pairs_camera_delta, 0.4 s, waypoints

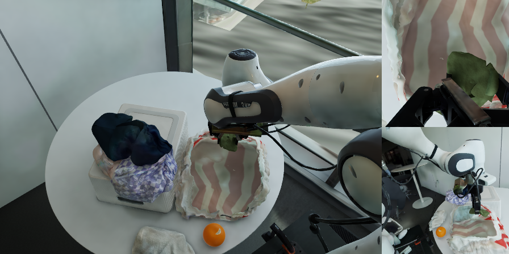R 123 49 945, 0 67 74, -99 -9 8, 56. Camera 969, 0 -65 -76

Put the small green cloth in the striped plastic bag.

position x=+19 y=+96 z=+94 rotation rx=+1.5 ry=+3.0 rz=+3.3 grip=-39
